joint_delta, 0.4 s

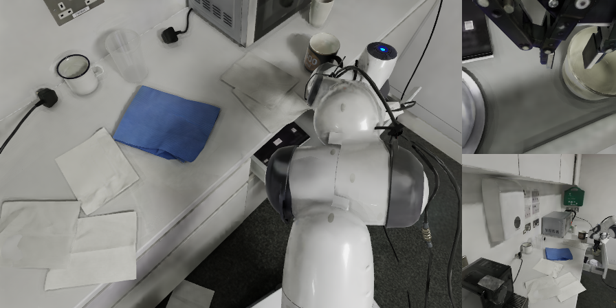R joints -31 55 -24 -81 22 134 -54, 471 -570 -121, -1 -8 -100, -9 -99 8, 39. Camera 173 38 741, 40 -23 -89, -49 -87 0

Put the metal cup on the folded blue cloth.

R489536507531508506498461
